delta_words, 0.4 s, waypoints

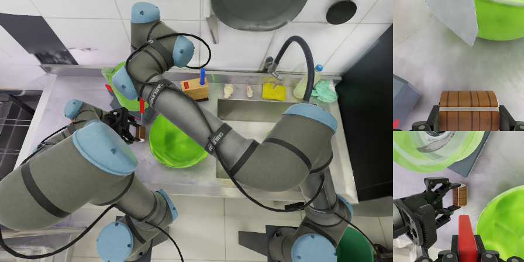R -200 701 434, -21 95 -23, 97 22 4, 19. L -266 943 391, 57 82 3, 5 0 -100, 65. Camera 1223, 0 92 39, 100 0 0

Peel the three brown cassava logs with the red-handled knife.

R left 23 down 54 away 4 tipnear 2 tipright 1 close 19 L right 0 close 40
